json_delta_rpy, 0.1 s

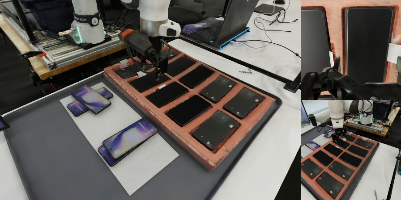R 487 -60 69, -1 -5 -100, -99 14 1, 87. Camera 858 -480 466, -47 54 -69, 74 67 2

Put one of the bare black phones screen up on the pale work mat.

{"arm": {"position": {"x": -0.2, "y": -0.1, "z": -1.3}}}
